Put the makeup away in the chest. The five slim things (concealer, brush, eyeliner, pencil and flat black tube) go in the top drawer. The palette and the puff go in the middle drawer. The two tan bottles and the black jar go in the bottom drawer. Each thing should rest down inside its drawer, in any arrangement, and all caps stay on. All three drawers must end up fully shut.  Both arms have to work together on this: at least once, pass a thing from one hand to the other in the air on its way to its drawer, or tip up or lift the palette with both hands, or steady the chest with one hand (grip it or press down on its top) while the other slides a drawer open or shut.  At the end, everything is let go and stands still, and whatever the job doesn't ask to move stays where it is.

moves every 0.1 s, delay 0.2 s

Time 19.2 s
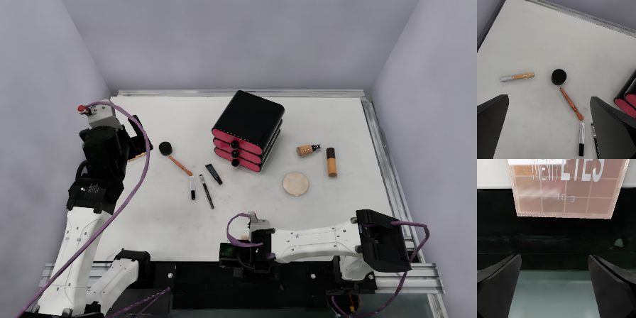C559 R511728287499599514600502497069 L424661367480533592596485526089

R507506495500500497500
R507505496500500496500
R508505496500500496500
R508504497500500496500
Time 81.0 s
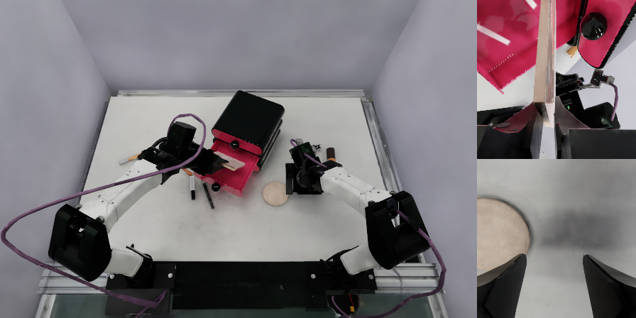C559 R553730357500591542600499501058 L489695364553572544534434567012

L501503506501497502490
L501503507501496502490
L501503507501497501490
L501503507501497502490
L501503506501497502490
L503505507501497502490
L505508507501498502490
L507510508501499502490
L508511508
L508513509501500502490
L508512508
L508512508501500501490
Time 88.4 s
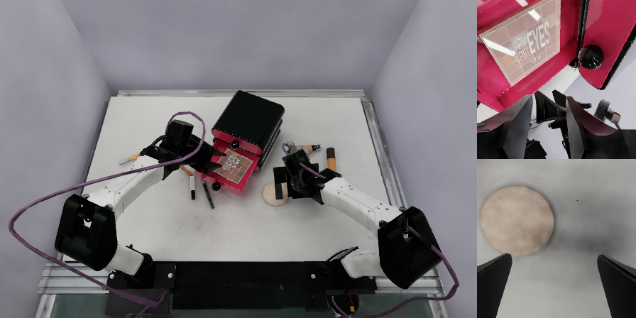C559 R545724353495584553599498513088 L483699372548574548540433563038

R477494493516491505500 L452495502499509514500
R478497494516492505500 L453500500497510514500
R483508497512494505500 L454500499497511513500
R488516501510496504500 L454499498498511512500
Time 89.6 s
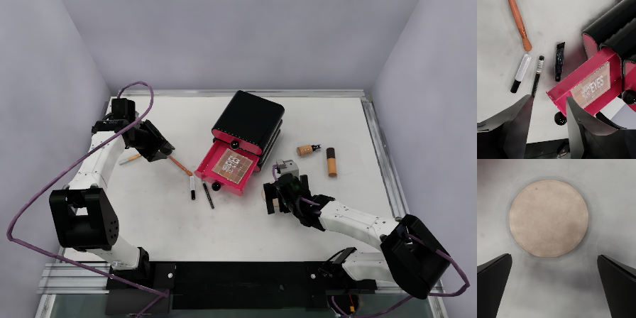C559 R537729349484573567597499524088 L439701378529585543568450553038

R497502498 L475496494501509504500
R497502498 L481495494501509503500
R497502498 L481495494500507502500
R497502498 L483494494500506502500
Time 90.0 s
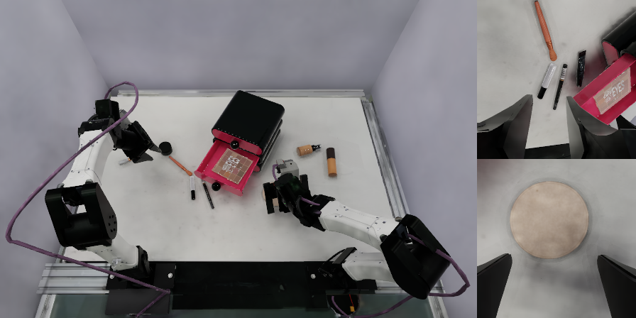C559 R537729350484572567597499524088 L429703377527586543575453547038

R497502498 L486493494500505501500
R497500499 L489493494500505501500
R497499500 L491492495500505500500
R498498500 L491493496500504500500
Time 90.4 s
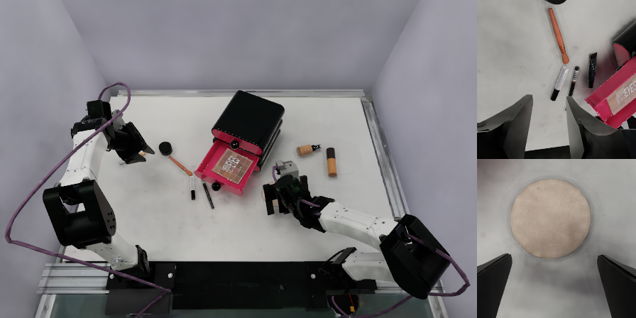C559 R537730349483572567597499525088 L424703377526587542577455545038

L491493496500504500500
L492493496500503500500
L495492496
L498491496
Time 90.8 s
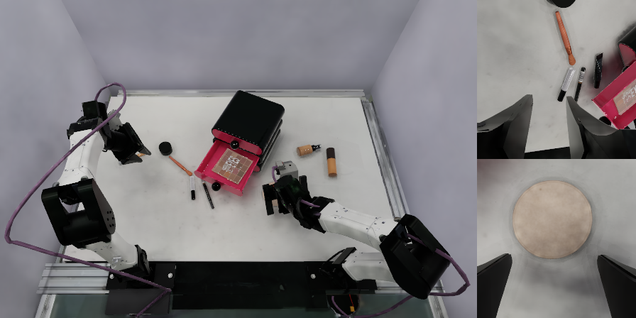C559 R536730349482572568597499526088 L421704377525587543579456543038

L500491496
L500491496
L500491497
L500491497
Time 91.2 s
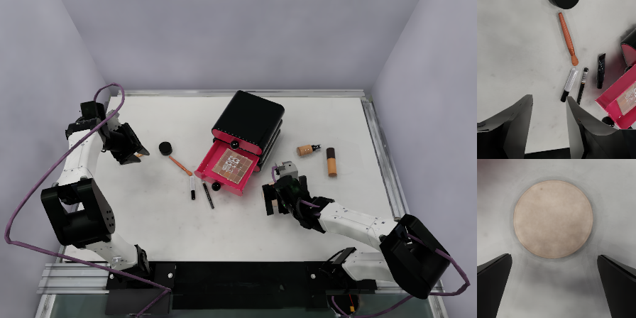C559 R536730349482572568597499526088 L421704377525587543579456542038

L500491497
L500491497
L500491497
L500492497
L501496496
L501499496
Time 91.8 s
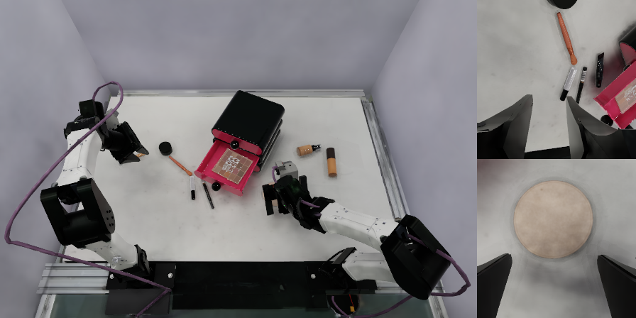C559 R536730349482571568597500526088 L420702377526587543579456542038

L501500497
hold
hold
hold
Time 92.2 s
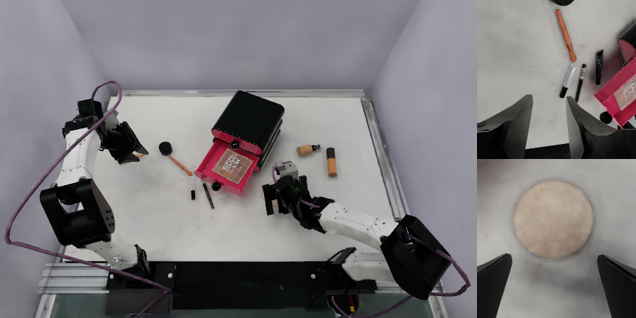C559 R536730349482571568597500526088 L421702376527587542579455542038

R500503499
R499505497
R499508495
R499507496500500499500
R499508497
R500509498
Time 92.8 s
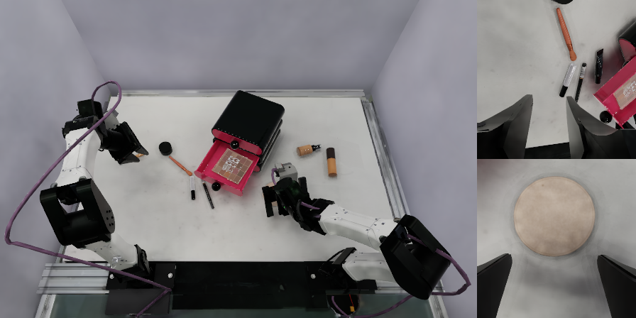C559 R536731347482571568596499527088 L421702376527587542579455542038

R500511498
R501512497498502499500
R500512498498502499500
R500512499
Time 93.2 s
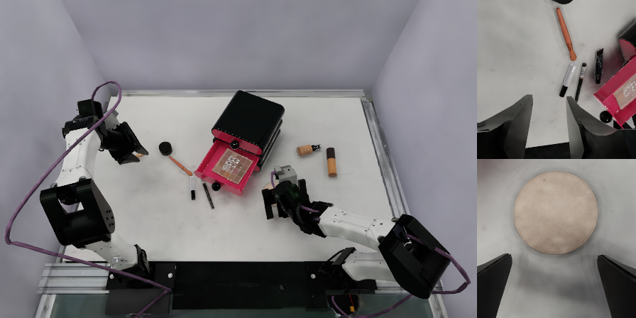C559 R536733347482571568596498528088 L421702376527587542579455542038

R501511500
R501512500
R500512500
R500511500
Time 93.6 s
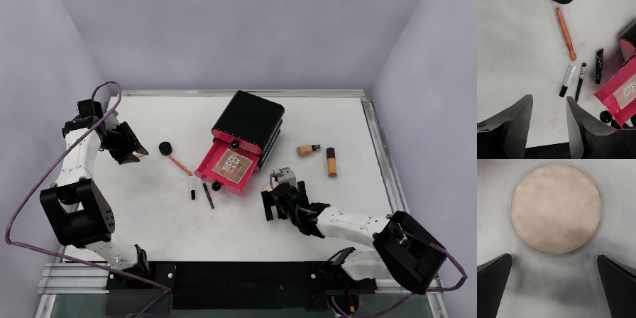C559 R536736346483571568596497528088 L421702376527587542579455542038

R500512500
R500511500
R500511500
R502514498
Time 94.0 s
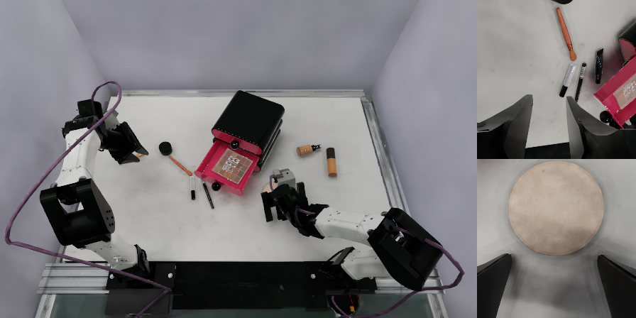C559 R536737347482571569596498527088 L421702376527587542579455542038

R504516497497502499500
R505517495497502498500
R500500500500500500500
R500500500500500500500
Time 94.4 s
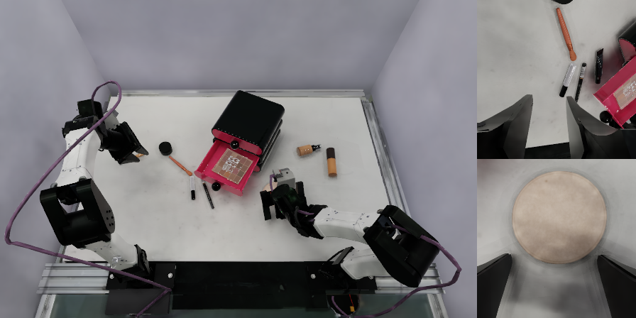C559 R534737349481567572596499526088 L421702376527587542579455542038

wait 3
R501501502
R502501506
R501501509
R499501512
R496501514
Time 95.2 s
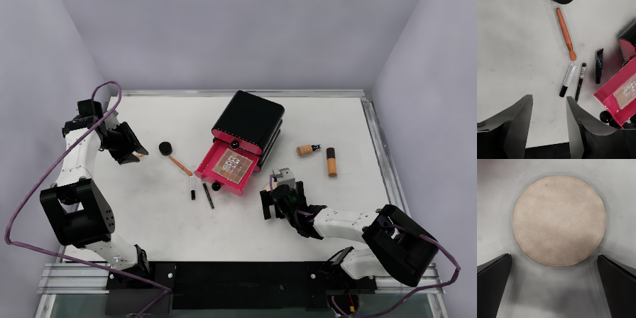C559 R535737349482567572596498526088 L421702376527587542579455542038

R495501516
R494501515
R495501514
R495501512
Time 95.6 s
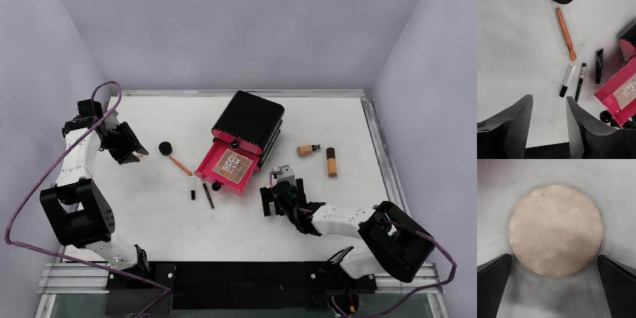C559 R534737353482567572597498526088 L421702376527587542579455542038

R496502512
R496502513
R496502512
R496502509
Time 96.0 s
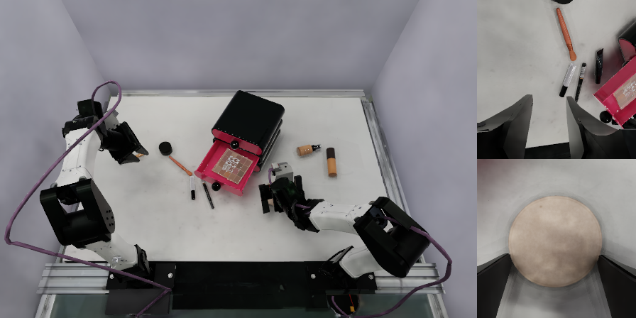C559 R534737355482567572597498526088 L421702376527587542579455542038

R497502506
R498502505
R498502505
R498502505
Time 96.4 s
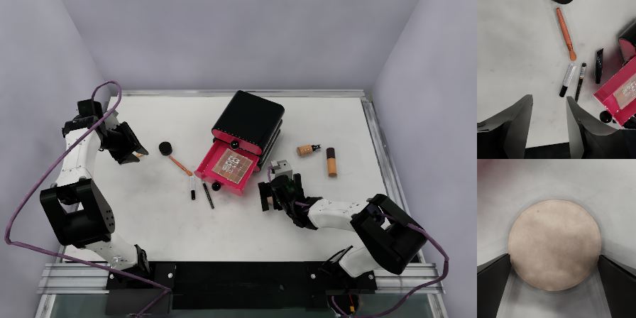C559 R533737356482567572597498526088 L421702376527587542579455542038

R498502505
R498502505
R498502504
R498502503
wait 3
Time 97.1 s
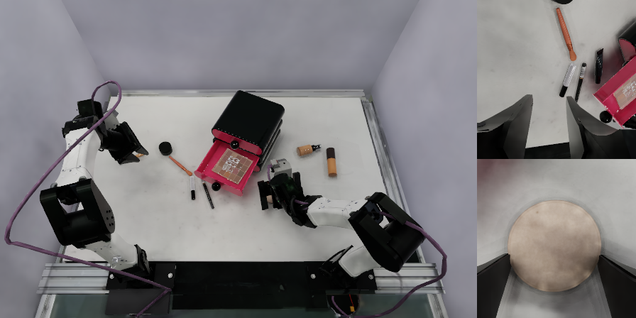C559 R533737357481567572596499526088 L421702376527587542579455542038

R500501500499500500486
R500502500499500500486
R501501500499500500490
R501501499499500500494
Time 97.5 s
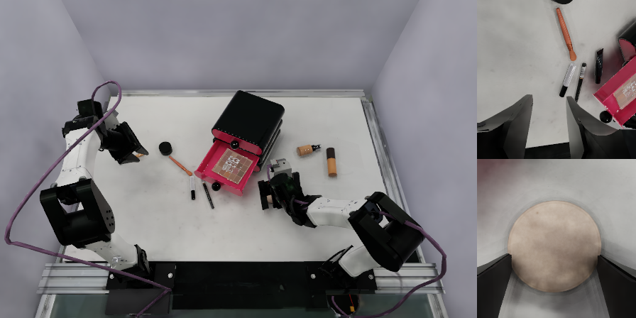C559 R533737358481567572596499527081 L421702376527587542579455542038

R501501499499500500494
R501502499499500500494
R501492499499500500504
R500482499
R500472499497502499500
R500463498496504498500
R500462496495507497500
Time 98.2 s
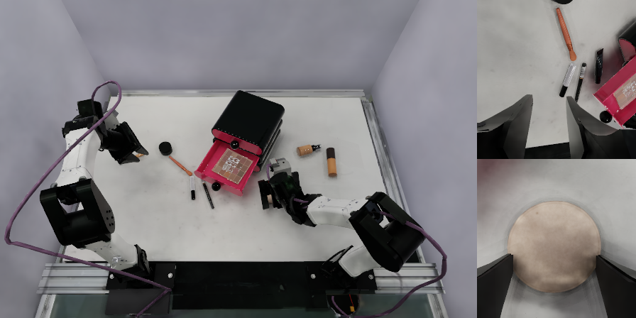C559 R532733358482569570596498527081 L421702376527587542579455542038

R504468491492510495500
R508475485490512492500
R510476482490513491500
R510474483491514490500
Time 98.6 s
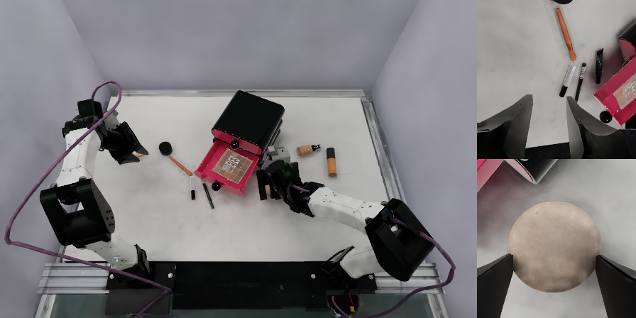C559 R530723359486572568597498522081 L421702376527587542579455542038

R511473483491515490500
R509472484492516489500
R507473484492516488500
R503472486493516488500
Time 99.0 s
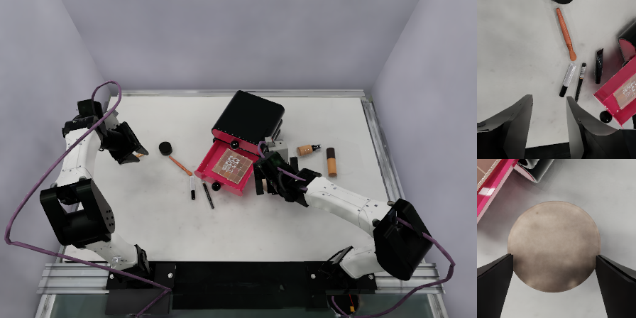C559 R529713357496576564599495513081 L421702376527587542579455542038

R500471487494516488500
R496473490496516489500
R492475491497516490500
R488480493499515491500
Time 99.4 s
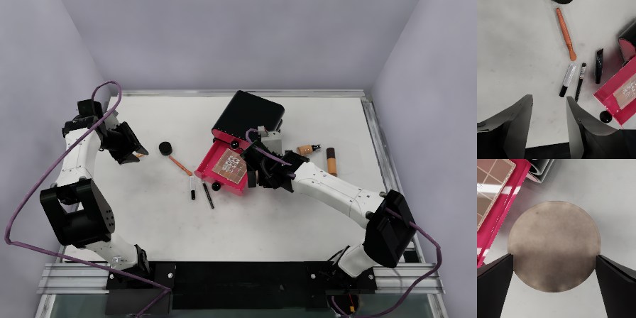C559 R523703357507580560599490502081 L421702376527587542579455542038

R486483494500515491500
R483487495501514492500
R481490496502514492500
R480494497503513493500
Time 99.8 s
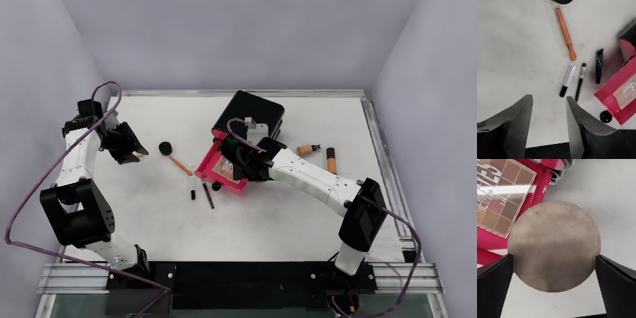C559 R513697358515581557599487492081 L421702376527587542579455542038

R479497498504513493500
R481500499505513494500
R482501501506513495500
R487501503508514495500
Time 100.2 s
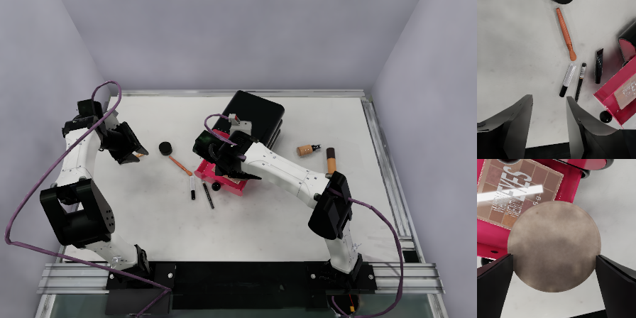C559 R499698360522580556597487480081 L421702376527587542579455542038

R489500505510514496500
R492501508512515497500
R495501509513515498500
R499504511513514498500
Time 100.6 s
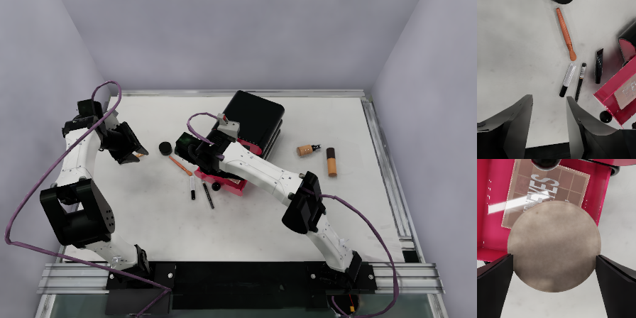C559 R491700363525577558595492470081 L421702376527587542579455542038

R503506512513513498500
R504505511512511498500
R505504510511509498500
R505499507509506498500
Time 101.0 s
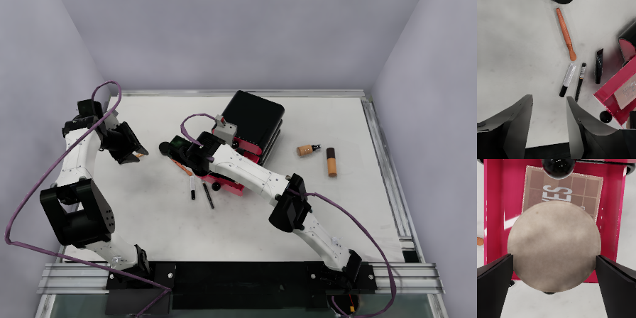C559 R488704366531573561591497458081 L421702376527587542579455542038

R506498506508504497500
R508501505506503496500
R508504505505502496500
R509506504504502496500
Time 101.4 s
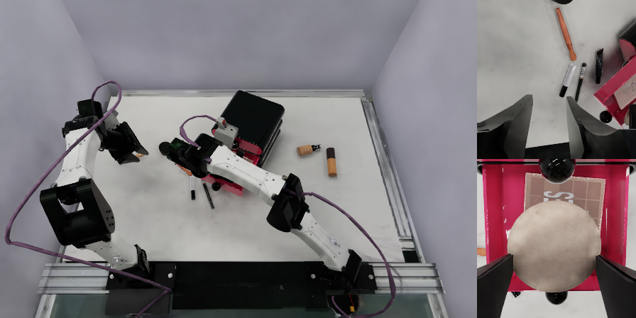C559 R488705368532571562589500454081 L421702376527587542579455542038

R510504505505502497500
R509497505506502498500
R508490504506502498500
R507481504507502500500
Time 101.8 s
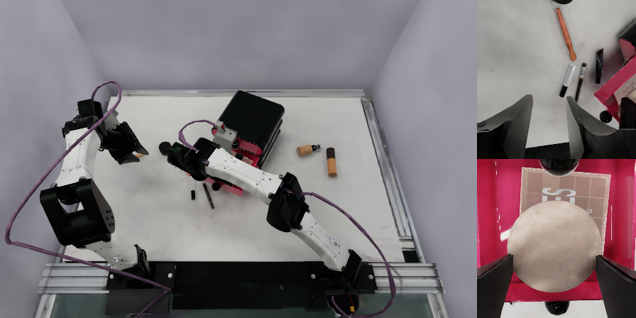C559 R488713368535571561589496454081 L421702376527587542579455542038

R508479504507502500500
R508480504506501499500
R509480503506501499500
R509480503506501499500
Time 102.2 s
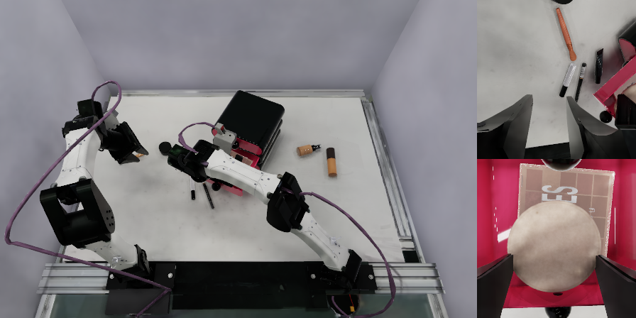C559 R487713368534571561589497454081 L421702376527587542579455542038

R510480503506501499500
R510480502506501498500
R511480502505501498500
R511478502506502498500
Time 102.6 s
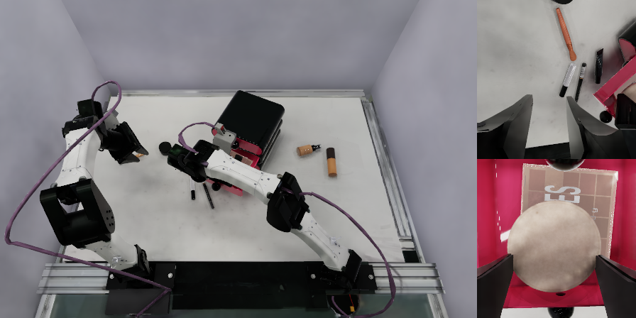C559 R487713368534571562589497454081 L421702376527587542579455542038

R511478502506501498500
R511478502506501498500
R510478503506501498500
R511478502506501498500
R511478502506501498500
R511478502506501498500
R511478502505501498500
R511478502505501498500
R510480502505501499500
R509481501505501499500
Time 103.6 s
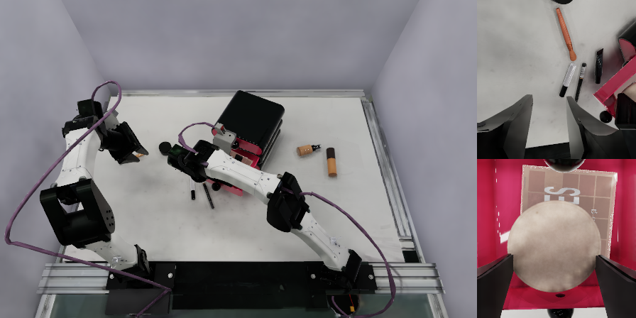C559 R487712369534570562589498454081 L421702376527587542579455542038

R509482501504501499500
R508483501504501499500
R508485501504501499500
R508485501504501499500
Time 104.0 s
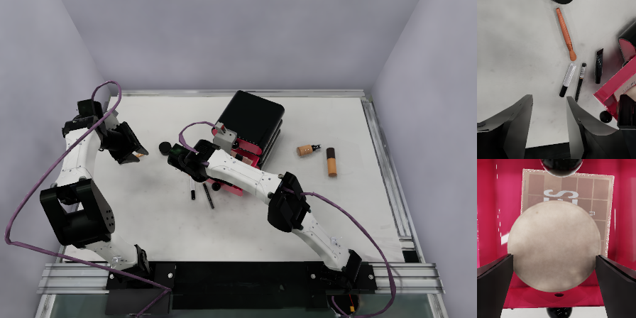C559 R488712369534570563589498454081 L421702376527587542579455542038

R508485501504501499500
R508484501504501499500
R508484501504501499500
R508486504504500499500
R508487506504499499500
R508487508504498499500
R508489509504499500500
R508490509504499501500
R508490507504500500500
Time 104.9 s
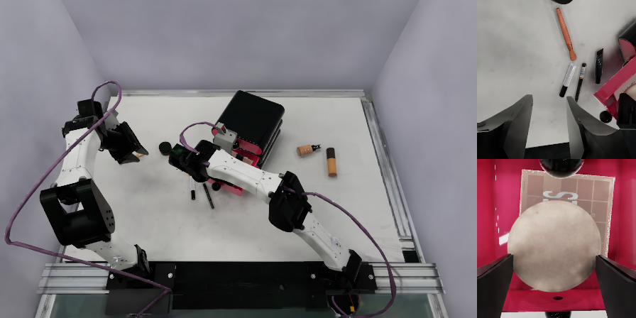C559 R488712370534570563589498455081 L421702376527587542579455542038

R506491506504500500500
R505492505504500500500
R506494504504500500500
R507495504503500499500
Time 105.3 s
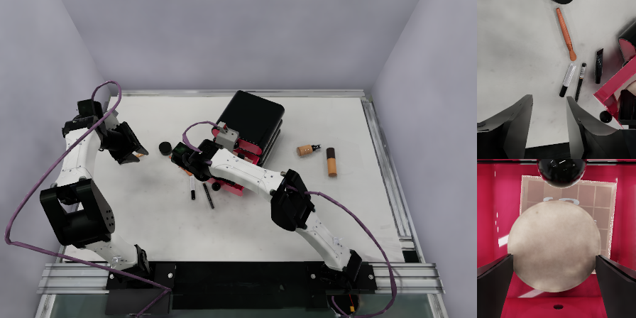C559 R489714371533570564589499455081 L421702376527587542579455542038

R507493505504500500500
R506491506504500500500
R507494504503500499500
R500500500500500500500
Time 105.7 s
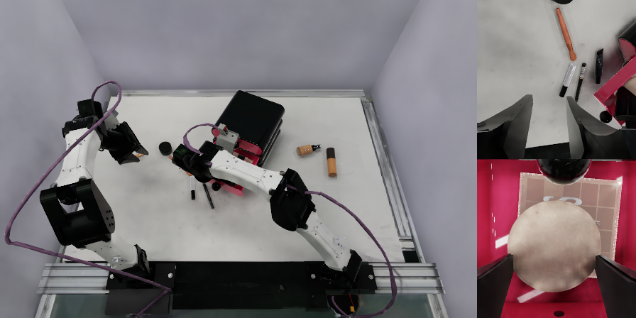C559 R489716371532569564590499456081 L421702376527587542579455542038

hold
hold
hold
R500499500500500500514
R500500500500500500508
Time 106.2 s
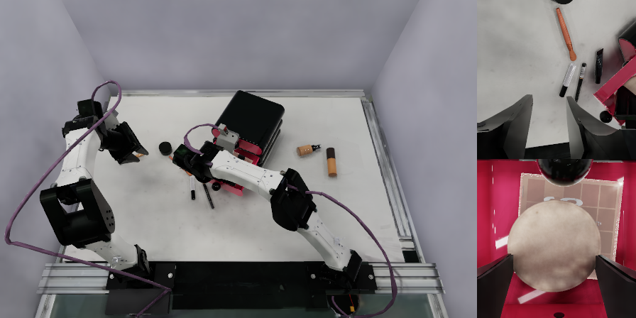C559 R489716371532569564590499456081 L421702376527587542579455542038

R500500500500500500507
hold
hold
hold
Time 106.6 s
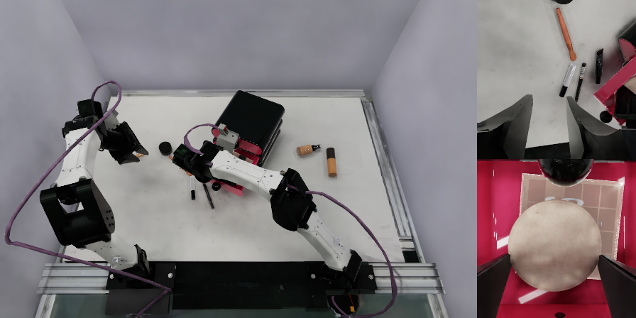C559 R489716372532569565590500456088 L421702376527587542579455542038

R500490498
R499481497
R497466494501499499500
R499460491501497497500
R498465482504492492500
R495473472507486488500
